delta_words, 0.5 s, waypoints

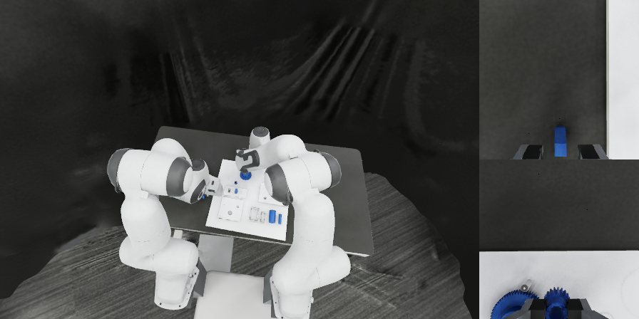R 108 1144 681, 0 100 1, 98 0 -19, 14. L -159 1171 526, -1 100 0, 98 0 -18, 24. Camera 1215, 2 85 53, 100 -2 0

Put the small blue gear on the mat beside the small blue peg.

R right 196 up 3 near 117 tipaway 0 close 13 L right 138 up 34 away 59 tipaway 0 close 1
